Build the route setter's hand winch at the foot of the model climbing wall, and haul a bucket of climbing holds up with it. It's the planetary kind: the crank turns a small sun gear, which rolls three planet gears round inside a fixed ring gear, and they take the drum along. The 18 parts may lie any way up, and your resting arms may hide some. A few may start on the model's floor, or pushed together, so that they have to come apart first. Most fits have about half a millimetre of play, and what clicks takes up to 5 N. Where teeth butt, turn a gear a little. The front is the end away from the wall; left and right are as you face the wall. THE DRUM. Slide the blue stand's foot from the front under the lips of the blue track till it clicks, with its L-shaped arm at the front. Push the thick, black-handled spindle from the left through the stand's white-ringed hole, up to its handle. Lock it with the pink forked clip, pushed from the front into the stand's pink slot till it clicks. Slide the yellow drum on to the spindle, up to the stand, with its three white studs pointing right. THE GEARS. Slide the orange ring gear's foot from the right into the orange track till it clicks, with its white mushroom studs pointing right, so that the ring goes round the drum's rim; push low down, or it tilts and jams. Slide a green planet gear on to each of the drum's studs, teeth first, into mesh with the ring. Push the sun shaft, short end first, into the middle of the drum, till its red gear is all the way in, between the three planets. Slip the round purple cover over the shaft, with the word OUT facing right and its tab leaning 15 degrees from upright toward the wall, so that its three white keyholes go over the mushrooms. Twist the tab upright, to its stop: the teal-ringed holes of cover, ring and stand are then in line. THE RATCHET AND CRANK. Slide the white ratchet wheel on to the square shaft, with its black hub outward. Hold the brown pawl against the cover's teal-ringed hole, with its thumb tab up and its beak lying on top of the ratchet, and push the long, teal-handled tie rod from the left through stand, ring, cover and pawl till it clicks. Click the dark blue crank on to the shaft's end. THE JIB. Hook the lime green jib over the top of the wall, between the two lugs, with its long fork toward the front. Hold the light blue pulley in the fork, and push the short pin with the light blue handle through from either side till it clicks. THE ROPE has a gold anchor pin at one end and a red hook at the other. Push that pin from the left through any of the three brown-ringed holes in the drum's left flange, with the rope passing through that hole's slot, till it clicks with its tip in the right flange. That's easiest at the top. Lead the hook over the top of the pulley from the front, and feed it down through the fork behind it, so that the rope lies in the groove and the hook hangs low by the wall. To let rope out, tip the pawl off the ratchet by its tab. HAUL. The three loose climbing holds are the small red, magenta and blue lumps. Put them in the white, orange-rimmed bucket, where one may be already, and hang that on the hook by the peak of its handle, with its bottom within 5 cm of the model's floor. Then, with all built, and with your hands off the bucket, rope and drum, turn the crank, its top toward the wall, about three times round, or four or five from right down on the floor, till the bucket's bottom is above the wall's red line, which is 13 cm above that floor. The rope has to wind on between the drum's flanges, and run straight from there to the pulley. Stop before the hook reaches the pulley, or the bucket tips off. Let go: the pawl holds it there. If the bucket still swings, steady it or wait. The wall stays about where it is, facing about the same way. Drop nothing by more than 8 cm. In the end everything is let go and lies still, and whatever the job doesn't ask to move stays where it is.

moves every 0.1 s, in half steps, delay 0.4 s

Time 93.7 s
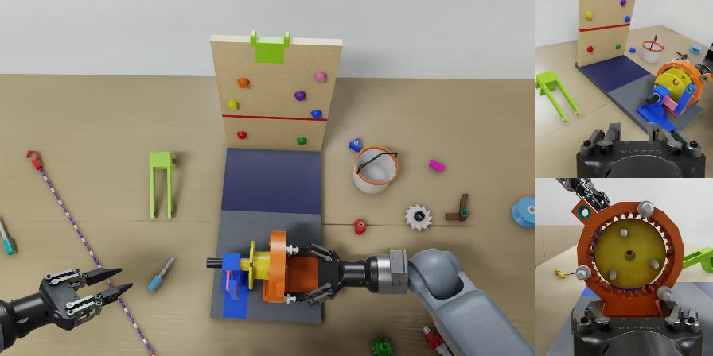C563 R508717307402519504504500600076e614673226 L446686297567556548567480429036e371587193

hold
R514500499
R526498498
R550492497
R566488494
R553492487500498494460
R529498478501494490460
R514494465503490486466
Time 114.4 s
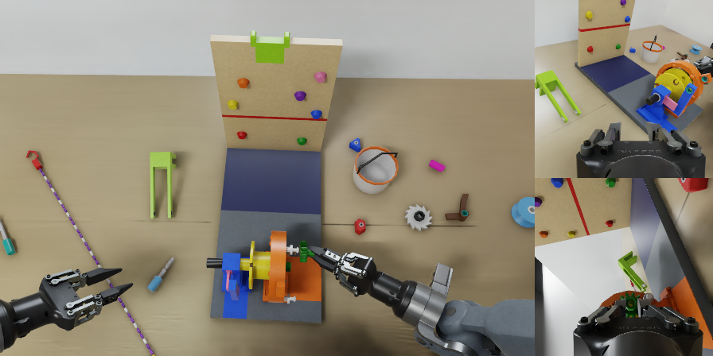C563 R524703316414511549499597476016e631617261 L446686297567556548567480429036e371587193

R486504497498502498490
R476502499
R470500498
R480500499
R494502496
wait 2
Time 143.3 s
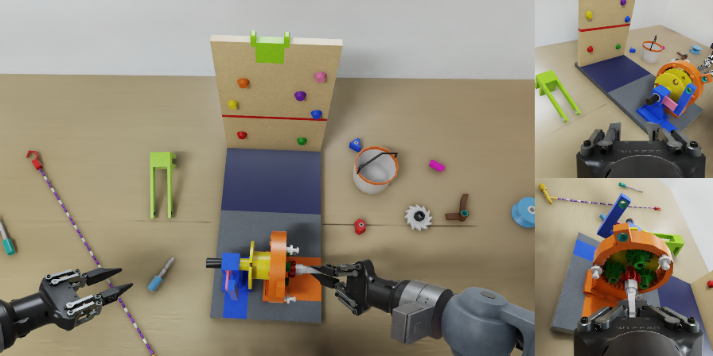C563 R525702306430558542504445583009e644616230 L446686297567556548567480429036e371587193

R486498497
R486498497
R486498497
R484498497
R488498497
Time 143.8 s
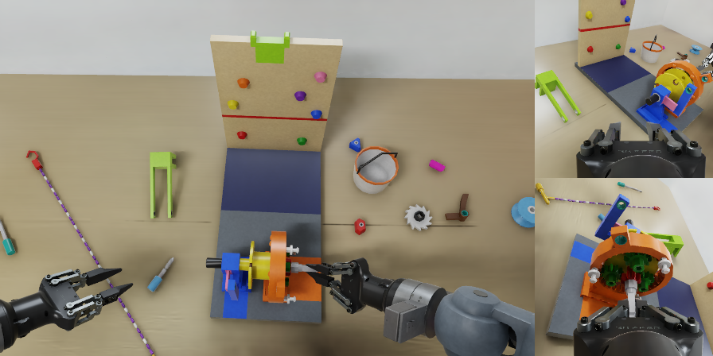C563 R523702307431558542504445583009e643617232 L446686297567556548567480429036e371587193

R486498497
R484498497
R482498497
R486498497
R492498496
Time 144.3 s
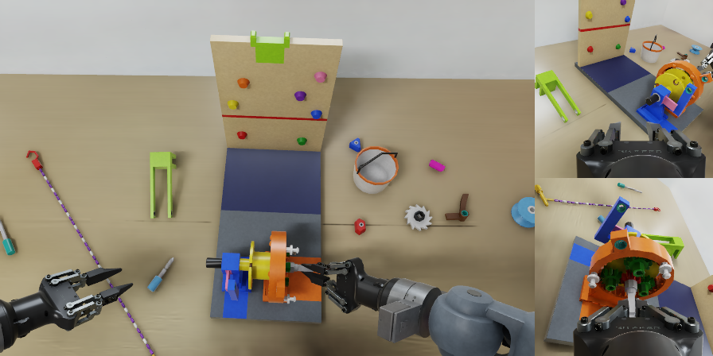C563 R521702307431558542504445583009e643618234 L446686297567556548567480429036e371587193

R494498496
R494498496
R494498496
R494498496
R494498496
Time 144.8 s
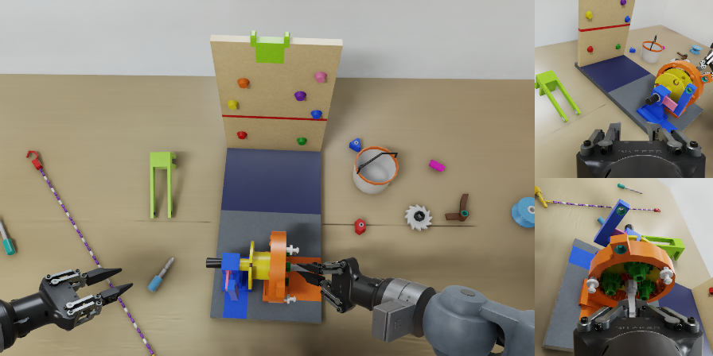C563 R519702307431558542504445583009e642619235 L446686297567556548567480429036e371587193

R496498498
R496498498
R496498498500498502516
R496498498500498502516
R500500500500500500513
R506504504
R506504504
R504502502
R504502502
R504502502
hold
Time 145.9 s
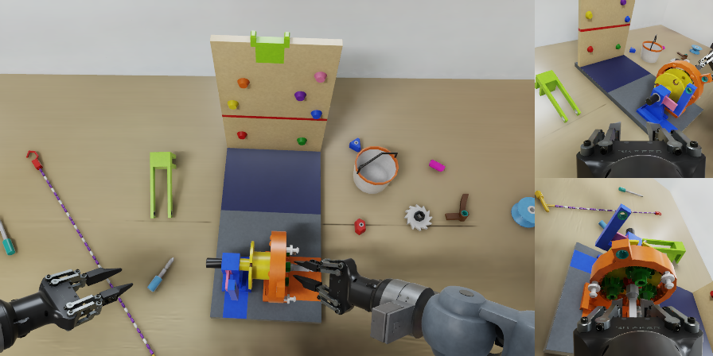C563 R517702306430558541504445583024e643619234 L446686297567556548567480429036e371587193

R514494495
R525486489
R542472474498498498500
R554460467
R562474474498498492516
R562496476495496486516
R582504471493494482511
R604508468491494477500
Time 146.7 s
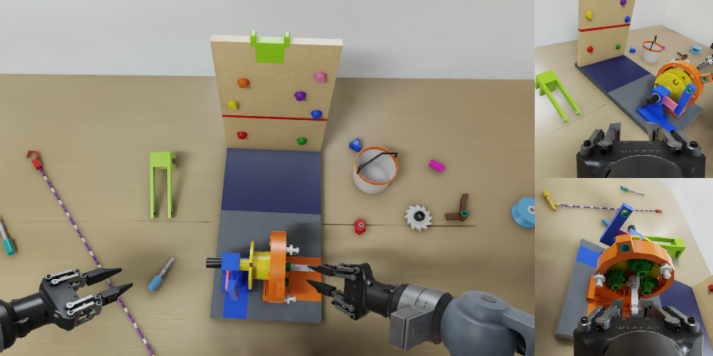C563 R527698302430559541503446584024e645613226 L446686297567556548567480429036e371587193

R616510467490496473500
R620512467490496473500
R622512465490494473500
R624514467490494471500e488452459
R624514469490494471500e488452469
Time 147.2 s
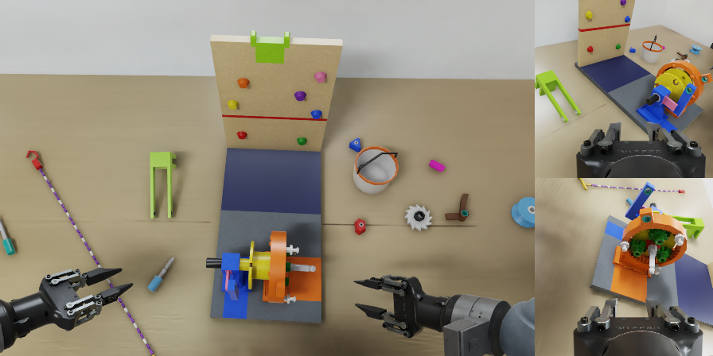C563 R547700293439573533491453588039e646602210 L446686297567556548567480429036e371587193

R625518459488494471500
R625516461488496473500
R625516461488496473500
R625516461490494471500
R625516461490494471500e490466495
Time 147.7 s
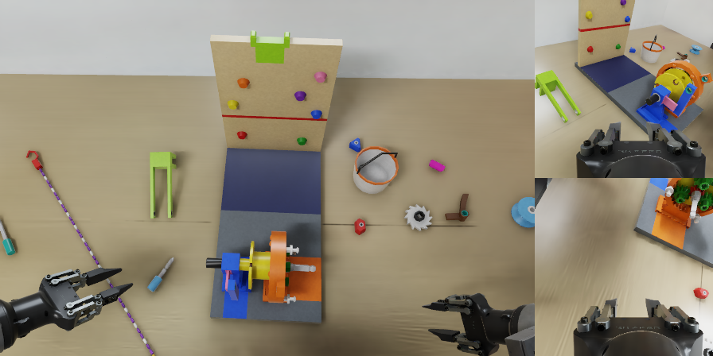C563 R579704283458588521475467591039e644591197 L446686297567556548567480429036e371587193

R623516461488494473500e492466504
R627516460486494473500
R627516460488496471500
R627514460488496471500
R572508474491498485500
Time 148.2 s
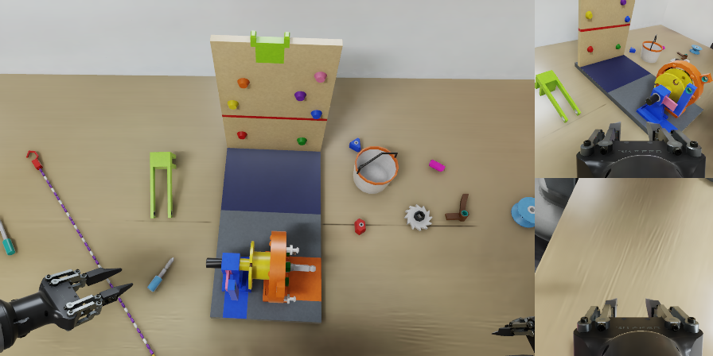C563 R611708273481598510464484592039e641584192 L446686297567556548567480429036e371587193

R520502493e500490508
R500500500e498490506
R500500500
hold
hold
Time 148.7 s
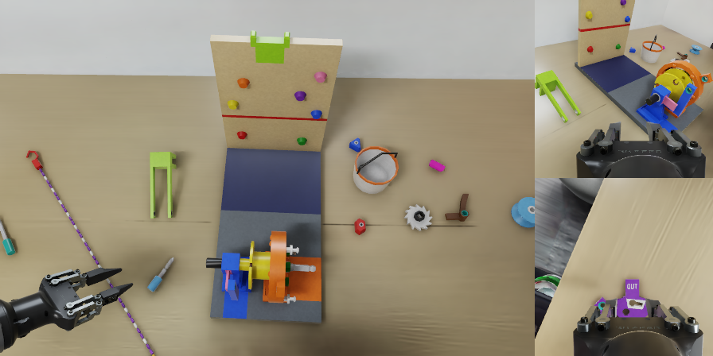C563 R636711264500600500459500591039e640581193 L446686297567556548567480429036e371587193

hold
R496520502502500498500
R494538504
R490532495498498500500
R496526498500498498500
R500526500
R494528496
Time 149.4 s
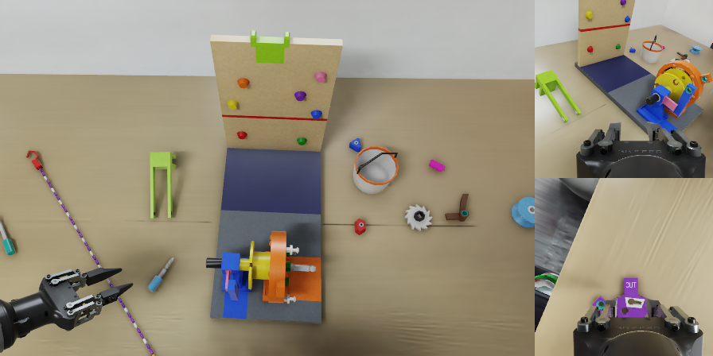C563 R636714265501600501459500591039e641581195 L446686297567556548567480429036e371587193

R500520498
R500516498
R502514498
R500514498
R502514498
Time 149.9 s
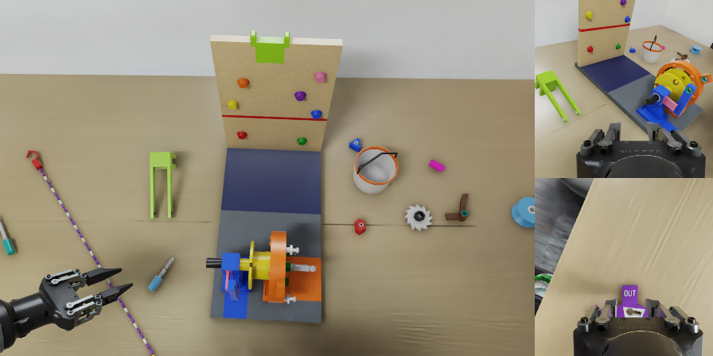C563 R635720265502600501458500591039e642584198 L446686297567556548567480429036e371587193

R500514498
R500514498
R500508498
R500504498
hold
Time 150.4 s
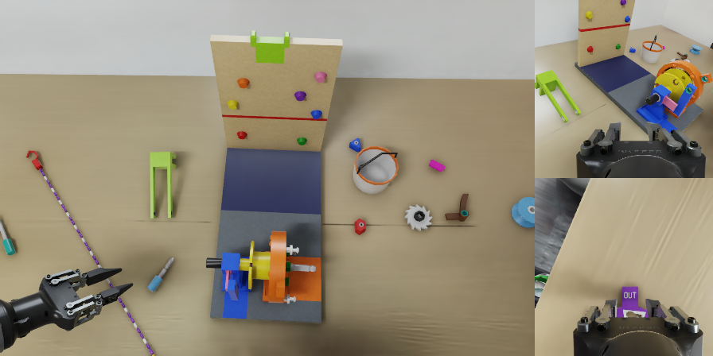C563 R635723265502600501458500591039e643586200 L446686297567556548567480429036e371587193

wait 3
R500504498
R500506498
R500508498
R500508500
R500508500
R500508500
